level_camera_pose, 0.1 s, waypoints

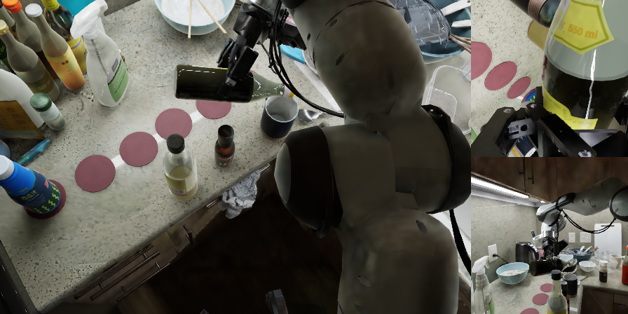R 16 649 413, -44 58 -69, 20 -68 -70, 68. Camera 853, 7 92 38, 100 -7 0
R504662353456558431520432430068

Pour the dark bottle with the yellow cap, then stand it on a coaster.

R504662353456558431520431430028
